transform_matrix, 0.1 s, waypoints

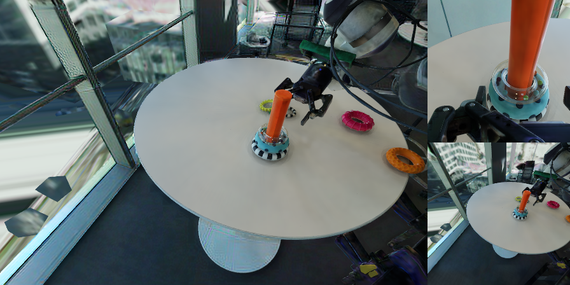R 584 109 99, -24 84 -48, 96 27 0, 88. Camera 274 510 465, 62 -33 -71, -48 -88 0
matrix: -0.124 0.964 -0.236 0.584 0.464 0.267 0.845 0.109 0.877 -0.004 -0.480 0.099; gripper: 0.088

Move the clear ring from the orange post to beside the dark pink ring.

matrix: -0.141 0.960 -0.244 0.576 0.489 0.281 0.825 0.147 0.861 -0.003 -0.509 0.079
